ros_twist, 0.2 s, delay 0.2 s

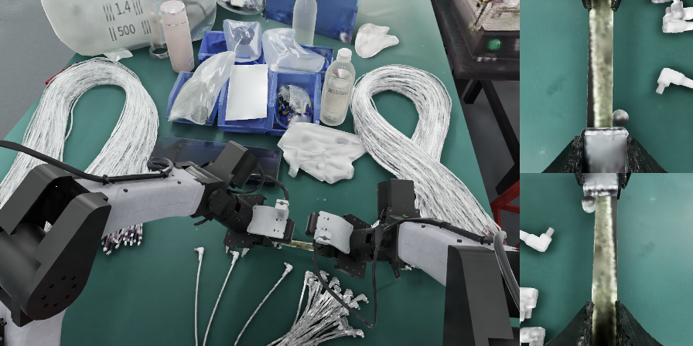R 364 -133 32, 25 61 -75, 97 -12 22, 16. L 373 -28 34, 10 -56 -82, -97 12 -20, 28. Camera 1 -59 716, 61 8 -79, 14 -99 0

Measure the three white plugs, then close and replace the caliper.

right_twist: {linear: {x: 0.061, y: -0.004, z: 0.025}, angular: {x: -0.09, y: 0.01, z: 0.05}}
right_gripper: {position: 0.000}
left_twist: {linear: {x: 0.053, y: 0.019, z: 0.017}, angular: {x: -0.02, y: 0.02, z: 0.02}}
left_gripper: {position: 0.000}
